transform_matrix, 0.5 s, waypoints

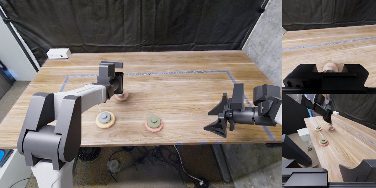R 327 -223 121, 44 76 -48, 87 -50 0, 74. L 563 152 81, 83 -14 -54, -17 -99 0, 22. Camera 15 49 626, 68 -2 -73, -4 -100 -1
right matrix: 0.243 0.865 0.439 0.327 0.410 -0.501 0.762 -0.223 0.879 -0.005 -0.477 0.121; gripper: 0.074
left matrix: 0.528 -0.170 0.832 0.563 -0.092 -0.985 -0.143 0.152 0.844 -0.001 -0.536 0.081; gripper: 0.022

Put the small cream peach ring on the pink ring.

right matrix: 0.242 0.865 0.439 0.327 0.411 -0.501 0.762 -0.223 0.879 -0.004 -0.477 0.121
left matrix: 0.524 -0.171 0.834 0.579 -0.092 -0.985 -0.145 0.145 0.847 -0.001 -0.532 0.073; gripper: 0.000
